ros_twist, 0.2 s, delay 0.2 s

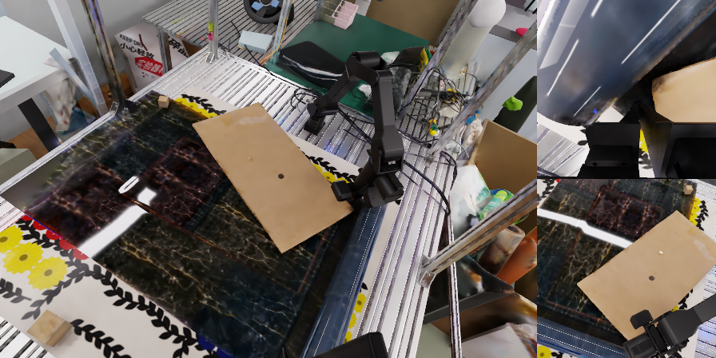R 237 250 17, -2 -2 -100, 73 -68 0, 0. Camera 891 190 797, -57 -21 -79, -50 86 13

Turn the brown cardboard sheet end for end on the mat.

twist: {linear: {x: 0.000, y: 0.000, z: -0.006}, angular: {x: 0.00, y: 0.00, z: 0.00}}
gripper: {position: 0.000}
